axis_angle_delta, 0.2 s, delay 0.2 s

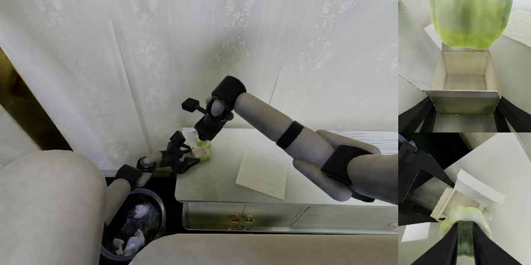R 529 47 547, 20 30 -93, 83 -56 0, 15. L 515 79 460, 40 -85 -34, -90 -43 0, 57. Base. Camera 67 58 1044, 70 0 -72, 1 -100 0

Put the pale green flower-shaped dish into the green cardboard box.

right position: -0.5 1.9 -0.7; rotation: 0.55 0.83 0.10 0.4; gripper: 2.6
left rotation: 0.71 0.37 -0.59 0.1; gripper: 5.4
base: 0.0 0.0 0.0
